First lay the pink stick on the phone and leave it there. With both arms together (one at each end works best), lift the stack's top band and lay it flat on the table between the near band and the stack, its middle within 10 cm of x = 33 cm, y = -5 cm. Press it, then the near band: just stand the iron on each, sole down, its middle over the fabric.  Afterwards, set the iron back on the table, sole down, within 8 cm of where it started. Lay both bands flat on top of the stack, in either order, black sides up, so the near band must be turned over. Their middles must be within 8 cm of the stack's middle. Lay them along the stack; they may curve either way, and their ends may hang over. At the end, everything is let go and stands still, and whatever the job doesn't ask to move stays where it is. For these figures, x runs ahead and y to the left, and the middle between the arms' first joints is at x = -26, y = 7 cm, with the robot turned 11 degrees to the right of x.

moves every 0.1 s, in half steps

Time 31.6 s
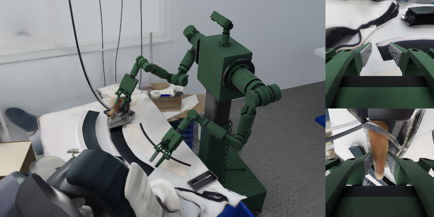C533 R429788692455589488583536456033e522756729 L489805575438564455442500581044e607779589

R499510417500540500490e494462462
R499522449502524501490e491484490
R496534480501510503490
R499528496
R500518500
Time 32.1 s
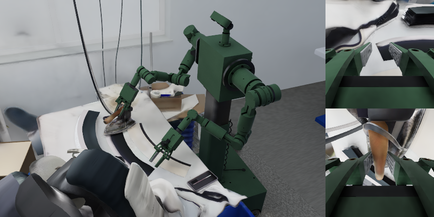C533 R429795682454589496574536443033e523753725 L489805575438564455442500581044e607779589

R498508499e492504512
Re490502511
R497498503
hold
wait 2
R500498500500500500516
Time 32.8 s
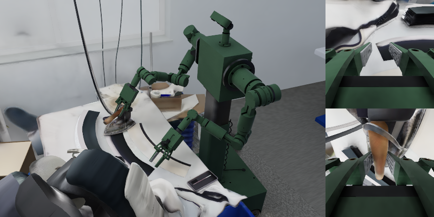C533 R429796682453588496574536443033e522753727 L489805575438564455442500581044e607779589

R500498500500500500516
R498500499500500500515
R500502500500500500506
hold
hold
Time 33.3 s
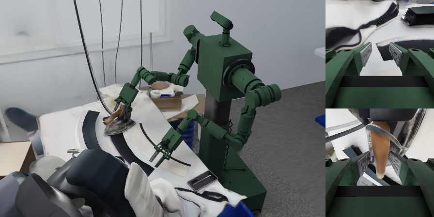C533 R429795682453588496574537443047e522753727 L489805575438564455442500581044e607779589

hold
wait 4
R500500500500500500460
R500500500500500500460
R500500500500500500465
R500500500500500500468
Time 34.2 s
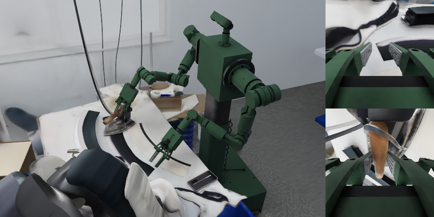C533 R429795682453588496574537443033e521753727 L489805575438564455442500581044e607779589

R500500500500500500468
R500500500500500500468
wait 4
R503478499
R503458499
R519456481499498502490
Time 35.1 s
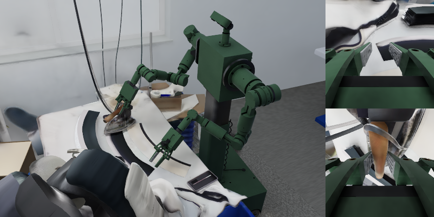C533 R431790682454589497574536443033e521752725 L489805575438564455442500581044e607779589

R541464468500496500490
R556478456500490500490e510502497
R561484453499486502490e513510505
R559492457499478502490
R558496455499472502490
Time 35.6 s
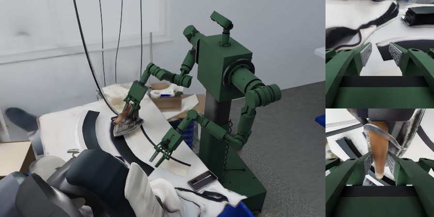C533 R446786671455589490581537455033e526753724 L489805575438564455442500581044e607779589

R550498460500470500490
R543500466498470499490e497514520
R543502466498464499490e490518530
R542504466501456503490
R539508467499456502490
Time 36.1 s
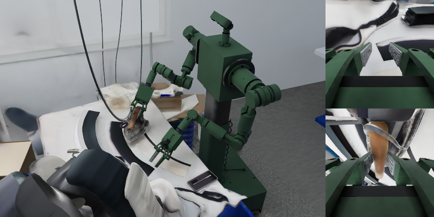C533 R459787661462589474592536488033e527758729 L489805575438564455442500581044e607779589

R538512469498458499490
R524524481500474500490e492514529
R510536491499488502490e494516530
R503530499499494502490
R501518498
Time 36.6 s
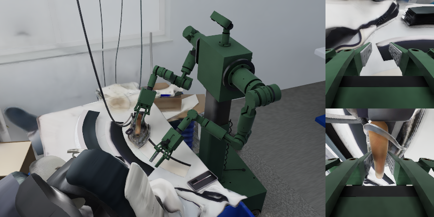C533 R464795657467589467593536504033e528762735 L489805575438564455442500581044e607779589

R499506497
hold
hold
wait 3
R500500500500500500516
R500500500500500500516
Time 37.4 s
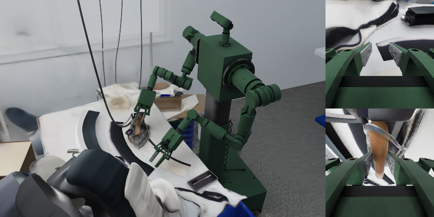C533 R464795657466588467593537504037e528762735 L489805575438564455442500581044e607779589

R500500500500500500515
R502502501501500498506
hold
hold
hold
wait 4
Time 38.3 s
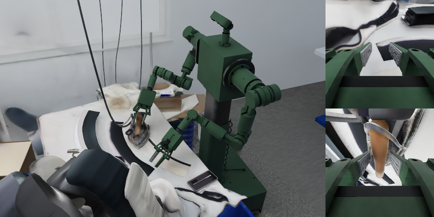C533 R464795657467588467593536504047e528762735 L489805575438564455442500581044e607779589

R500500500500500500460
R500500500500500500460
R500500500500500500465
R498500499500500500468
R498500499500500500468
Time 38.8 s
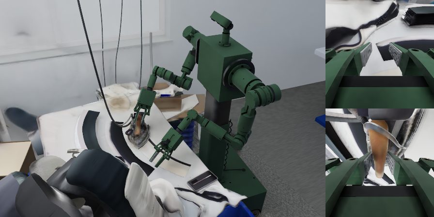C533 R464795657467588467593536504033e527762735 L489805575438564455442500581044e607779589

R500500500500500500468
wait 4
R499480502
R499458504
R494460536
R490472571
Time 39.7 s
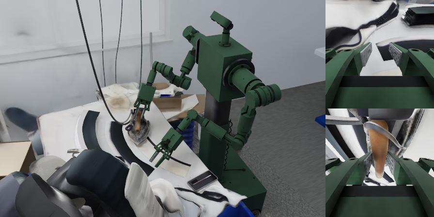C533 R463789663468589467593536505033e525761736 L489805575438564455442500581044e607779589

R487484586
R486488588499498502490
R482492593
R481492593499498502490
R479494590500496500490
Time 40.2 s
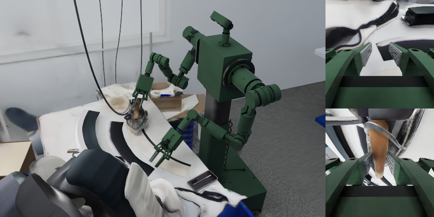C533 R459786689468589467593536507033e523766749 L489805575438564455442500581044e607779589

R478496588500494500490
R476496583499494502490
R477498579499494502490
R474498582500494500490
R469498591500492500490
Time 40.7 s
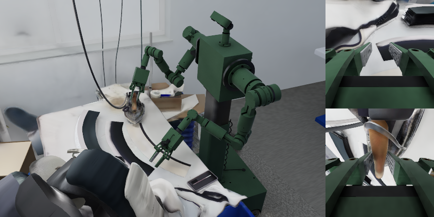C533 R453786712471589465592536513033e519768763 L489805575438564455442500581044e607779589

R466496586499490502490
R465496581499490502490
R464498579500490500490
R462500578500490500490e478488539
R460500579499486502490e476484538
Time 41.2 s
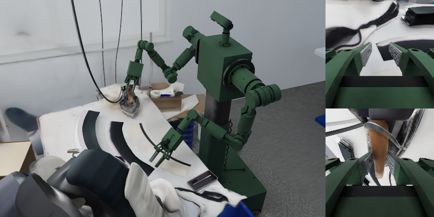C533 R444787734475589461590536524033e513765776 L489805575438564455442500581044e607779589

R458500579498486499490
R454502577500486500490
R453502575499484502490
R455504573500484500490
R456506572500484500490
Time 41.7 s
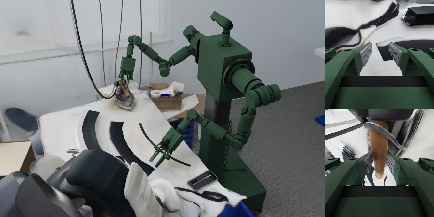C533 R432789755482589458585536539033e506759789 L489805575438564455442500581044e607779589

R470520545499490502490
R484532522
R497528508
R499518502
R499508497
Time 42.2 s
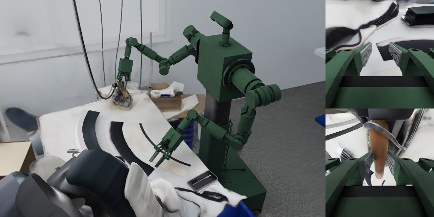C533 R429795760482589457584536541033e506758793 L489805575438564455442500581044e607779589

hold
hold
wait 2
R500498500500498500530
R500500500500498500530
R500500500500500500527
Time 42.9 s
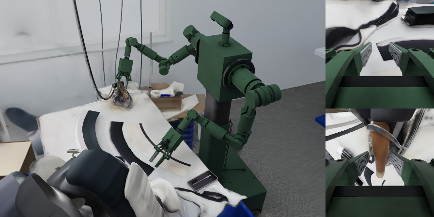C533 R428794760482588457583537541056e506758793 L489805575438564455442500581044e607779589

R502502501501500498509
hold
hold
hold
R505480510
R508460520
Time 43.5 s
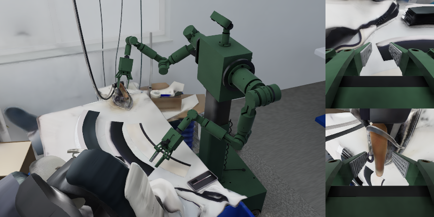C533 R429792761483589457584536541061e505757793 L489805575438564455442500581044e607779589

R509444522501500503500
R512436521502498505500
R513454469516486516500
R514474418529478527500
R518484400531474528500
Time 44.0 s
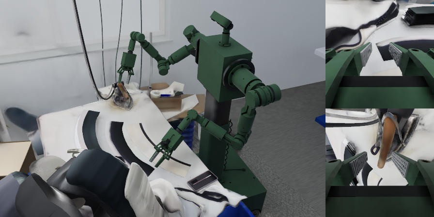C533 R433780753474591468572540557061e504756789 L489805575438564455442500581044e607779589

R517488396533472528500
R517488396534472531500
R517488396532474530500
R515492395532474530500
R513496396534472531500
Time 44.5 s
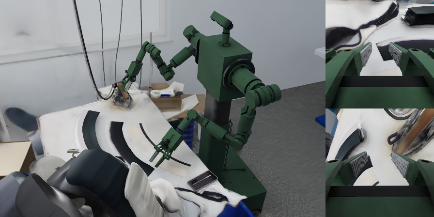C533 R437777724452587488542534584061e504758776 L489805575438564455442500581044e607779589

R504514404533472528500e509504450
R495530409531474528500e513508458
R488550426529478525500
R478562442526480522500
R473568457521484518500
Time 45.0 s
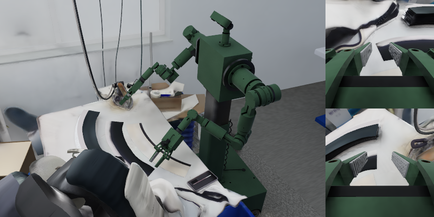C533 R433788703434575497514516598061e507759768 L489805575438564455442500581044e607779589

R469572468519486517500
R467574472518486515500
R469574474516488514500
R473560480514490513500
R478548484514492509500
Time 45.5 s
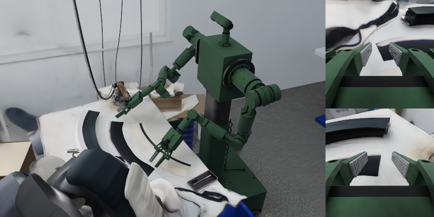C533 R425807695424565499501502600061e509761768 L489805575438564455442500581044e607779589

R488526492507496505500
R498504499
hold
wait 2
R491510501500500500483 L492512493
R485520501500500500483 L485524488500502500500
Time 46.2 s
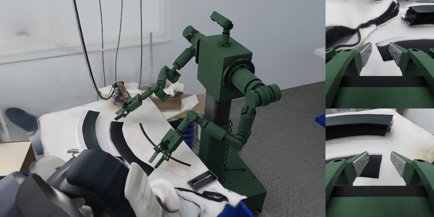C533 R423810694423564499499500600048e510761767 L487807575437564456442500582044e607779588

R482524502500500500490 L481530483
R482528502500500500505 L477536481
R489524502 L484532486500502500500
R495518502 L489526490
R497516501 L496522494
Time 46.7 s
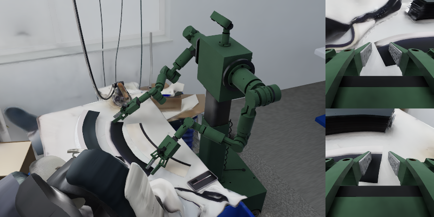C533 R420816694423564499499500600043e510761767 L483816571437564457444500583044e606779585

R498514499 L501518498
R500506500 L501510498
hold
hold
hold
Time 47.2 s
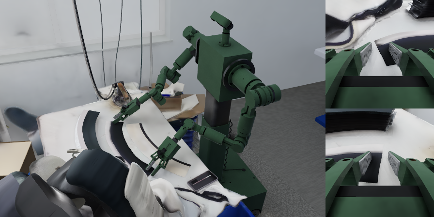C533 R420818694423564499499500600043e510761766 L483817571437564457444500583044e607779584

R500500500500500500460 L500500500500500500460
R500500500500500500460 L500500500500500500460
R500500500500500500469 L500500500500500500469
R500500500500500500489 L499502502500500500488
R500500500500500500491 L500502500500500500489
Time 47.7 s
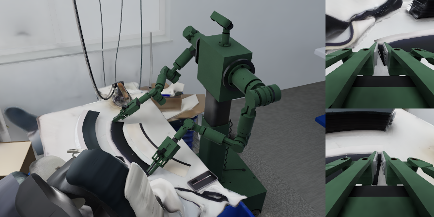C533 R420818694423564499499500600009e510761766 L483817571437564457443500582011e607779584

R500500500500500500491 L500500500500500500489
R500500500500500500491
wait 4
R498476499 L496476501
R496452501 L491452501
R490428499 L484426503
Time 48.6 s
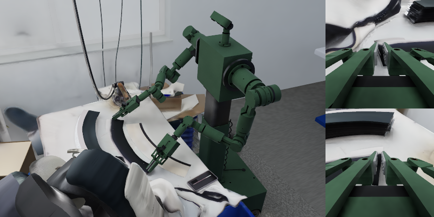C533 R419810695423564500499500600009e508760766 L482810571437564457443500582011e603778585

R487410500500502500491 L482408504500502500490
R487404500 L478402503
R488404498 L478402503
R478410501499502502491 L463408504501504503490
R469414504499504502491 L448414503
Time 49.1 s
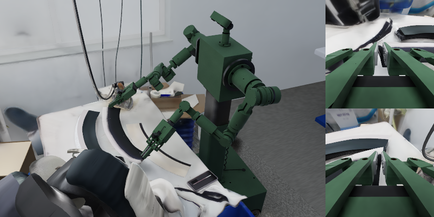C533 R414785695423564502502500600009e501752763 L474785572436565458446500584010e588772589

R454438510498506499491 L427436502499504502490
R440462513498508499491 L406460503499508502490
R433482517500508500491e488480479 L400478501500508500490
R431494516500508500491e493486478 L396490502500506500490
R435500518500508500491 L396492502499506502490
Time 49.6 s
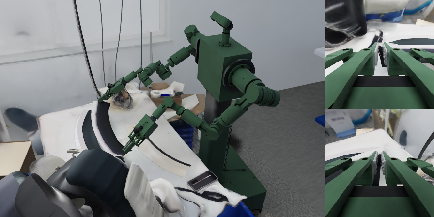C533 R397778700424564507509500600009e496745758 L448779573433565463452500588010e570759588

R432498519502508501492 L396494500499508502490e438440478
R435508518500508500492 L403504500500508500490e442438478
R439516517500508500492 L408512498500506500490
R459540513 L437534497
R477560507e517518482 L465554496
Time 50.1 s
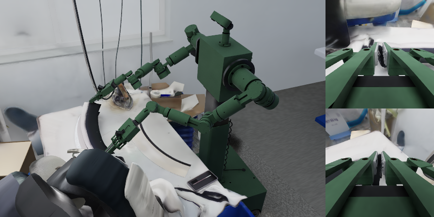C533 R382785704424564511514500599009e494740753 L425785574431564467457500590010e558745585

R489568507e522526484 L482566498500502500490
R499570504500502500492 L492564497
R498554506 L499554496
R499540504 L502538494
R499520502 L501520496
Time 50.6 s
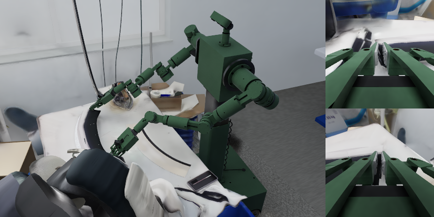C533 R381799705424564512515500599009e498745750 L424799573431564468458500591010e558746584

L500504500
hold
hold
hold
hold
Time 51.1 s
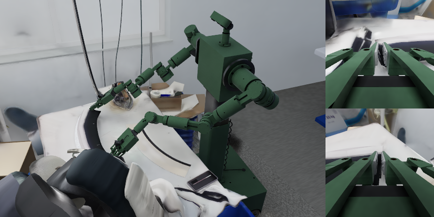C533 R381799705424564512515500599009e498745750 L424799573431564468458500591010e558746584

R500500500500500500537 L500498500500500500535
R500500500500500500537 L500500500500500500535
R500500500500500500531 L500500500500500500530
R500500500500500500511 L500500500500500500510
hold
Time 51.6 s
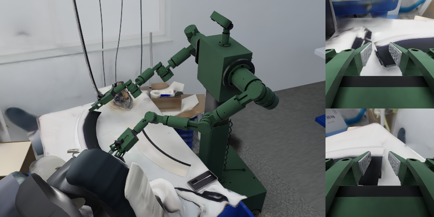C533 R381799705424564512515500599044e498745751 L424799573431564468458500591043e558746584

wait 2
R504488501 L506478502
R507474505 L513454506
R511466506 L537454509496512492500
R515460505499500497500 L559458508493526485500
R535468497500498487500 L582484503488542475500
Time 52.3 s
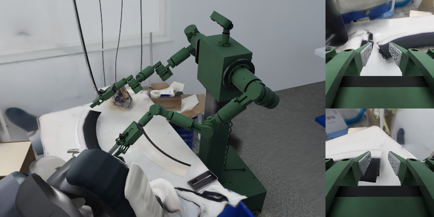C533 R385792706426566512515499599044e497745753 L434789575433570475473508596043e562751580

R552476491502494482500 L600506499482558466500
R564490480500492475500 L608512493480562466500
R574504477501492466500 L613510493481564464500
R575508473501490466500e503488467 L615512493483566464500
R573510472500490468500e506490464 L613510491483568469500
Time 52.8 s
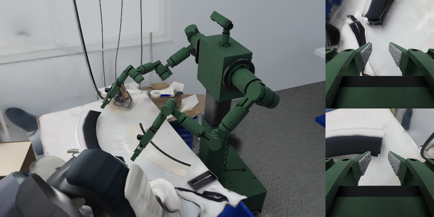C533 R404792701447584508507494600044e496741749 L466792574453588498541524588043e569755561

R574516471500492468500 L613516491486568472500
R573518472500490468500 L613520491491570476500
R570522476500490470500 L613522491496572480500
R569524477500492470500 L613526491500572481500
R569526477498490470500 L613530491503572484500
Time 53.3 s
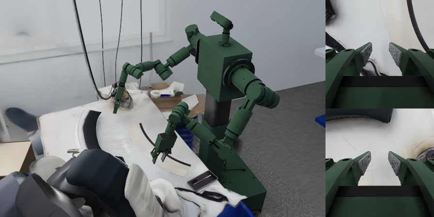C533 R425798694474597505496494600044e496737742 L498798573479596519592513536043e578753543

R565528476497490472500 L613532491509572486500
R565532478499492472500 L613534491511572487500
R565532478499492472500 L611532492510570489500
R560530480498492474500 L596528493510560489500
R553526482498492476500 L581526492510552491500
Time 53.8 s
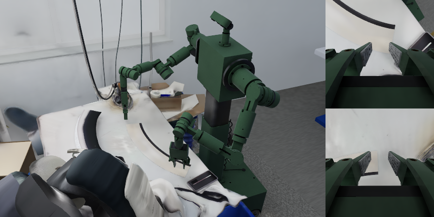C533 R442807689501600502486498599044e496733736 L528807571508594533596502471043e588752532

R539518486498494482500 L557518494506536494500
R529512491498496489500e507496486 L535512497504522495500
R514508496 L517506500503512497500
R503502497
hold
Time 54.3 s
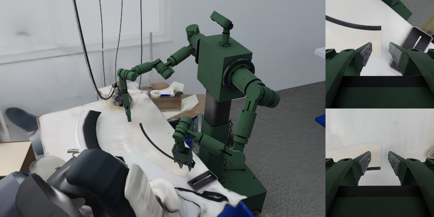C533 R447809687508600501484500599044e497732733 L534809571516592534590500457043e590752530

hold
hold
R502518501 L501516503
R503534499 L504532506
R504538501 L506536508
R504536501 L506536506
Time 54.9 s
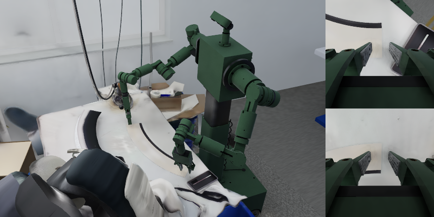C533 R448816687508600501484501599044e498734733 L535815572516593534590500457043e591754531

R502528501 L505528504
R500520500 L502520501
R500510500 L500510500
hold
hold
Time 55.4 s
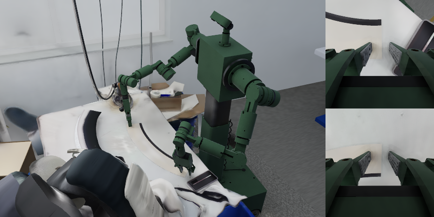C533 R448819687508600501484500599044e499734733 L535819572516592534590500457043e592755532

hold
R500500500500500500460 L500500500500500500460
R500500500500500500460 L500500500500500500460
R500500500500500500468 L502502501498500499469
R500500500502500501488 L501500498498498499488
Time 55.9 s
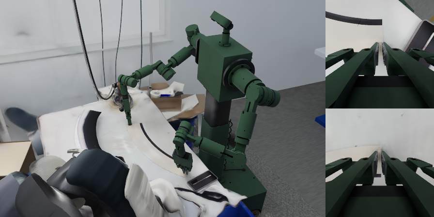C533 R448819687508600501484500599008e499734733 L535818572516593534590500457008e592755532

R500500500500500500492 L500496500500498500492
R500500500500500500492 L500494500500498500492
R502500501500500500492 L501496498500500500492
hold
hold
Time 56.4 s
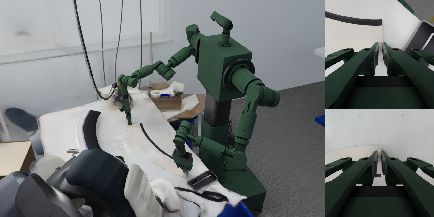C533 R448819687508600501484500599008e499734733 L535818572516593534590500457008e592755532

hold
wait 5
R500476500 L499476502
R503450499 L496450505
R503438503500502500492 L489438507502502501492
R507432511499504497492 L487434508504504501492
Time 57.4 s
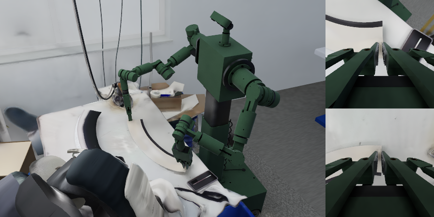C533 R449808688509600501485500599008e497734735 L534807573517592535590500456008e588752531

R510436525494508494492 L480436510508506503492
R512442538491510490492 L473440512513508505492
R515452550486512485492 L468448514520510505492
R516456556483516481492 L465454515523510506492
R515460560482518479492 L462458519524508504492
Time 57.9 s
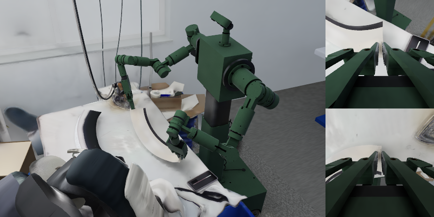C533 R454794700522597487498513599008e493737748 L526792577517586549585512449008e580745531

R515464560481520481492 L461462520525508502492
R516470558482520483492 L463468521524508504492
R515476556483518481492 L464472519524506504492
R513476555479520480492 L462474523525502500492
R512476557479522482492 L462474525527502501492
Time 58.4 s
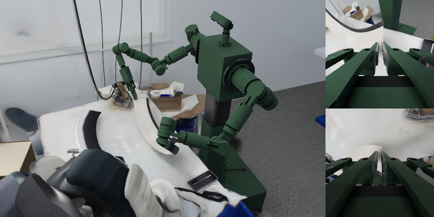C533 R458785716535587465521530593008e492743763 L516784583518572567582527449008e571739535

R509478558479524482492 L464476525527500501492
R508480556477526479492 L463478527528496499492
R505484546479522482492 L468480525526494498492
R500486538480520485492 L476484521524492498492
R493486538481522483492 L478484522526488498492
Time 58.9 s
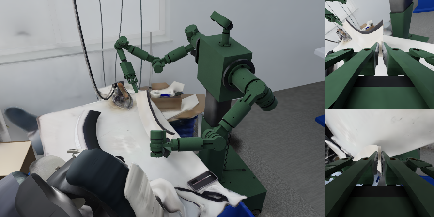C533 R459780729539570440546542578008e494748777 L508779590514552584585538463008e566735539

R491486537479524482493 L477484524527484497492
R483486532479526482492 L476488521527480495492
R475486529479528480492 L472486520527478497492
R473486524482526483492 L469488515523478495492
R468490519484524486492 L468492512519478494492
